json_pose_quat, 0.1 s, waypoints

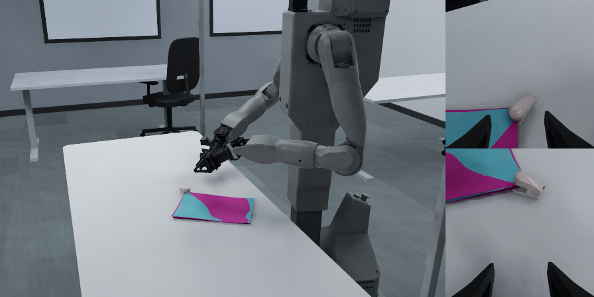R 481 -38 60, 45 73 -52, 85 -52 1, 49. L 528 117 133, 83 -24 -51, -28 -96 0, 49. Base. Camera 628 1896 869, -11 -93 -34, -99 12 0
{"right": {"position": [0.481, -0.038, 0.060], "rotation": [0.235, -0.760, -0.430, -0.428], "gripper": 0.049}, "left": {"position": [0.528, 0.117, 0.133], "rotation": [0.068, 0.860, -0.123, 0.491], "gripper": 0.049}, "base": [0.000, 0.000, 0.000]}

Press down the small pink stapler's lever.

{"done": true}
